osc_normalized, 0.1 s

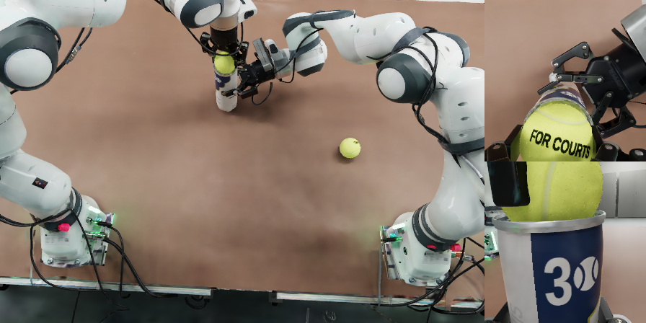R 443 97 122, -34 92 -17, 94 34 -2, 74. L 450 86 227, 0 0 -100, -22 -98 0, 63. Camera -277 14 1124, 40 0 -91, 5 -100 2

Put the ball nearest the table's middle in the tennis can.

[0.000, 0.000, 0.000, 0.000, 0.000, 0.000, 0.18, 0.000, 0.000, 0.000, 0.000, 0.000, 0.000, 0.44]
